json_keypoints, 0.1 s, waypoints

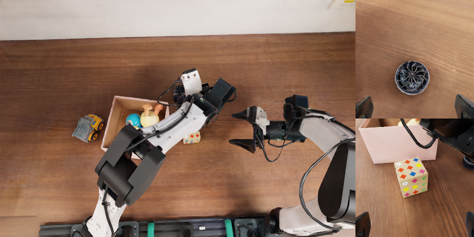R 292 -157 112, 21 90 -38, 97 -23 -3, 83. L 437 -17 85, 71 26 -66, 35 -94 0, 75. Camera 67 27 788, 37 -1 -93, -4 -100 0
{"right": {"points": [267.5, -265.5, 157.7, 241.8, -145.2, 113.7, 342.3, -169.5, 110.3]}, "left": {"points": [352.0, -48.5, 164.1, 453.5, -61.8, 85.6, 420.6, 27.1, 85.2]}}

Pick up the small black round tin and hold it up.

{"right": {"points": [268.7, -266.8, 159.9, 244.1, -145.1, 118.6, 345.6, -169.7, 117.7]}, "left": {"points": [351.2, -48.7, 156.2, 452.2, -59.8, 76.9, 419.1, 28.4, 78.4]}}
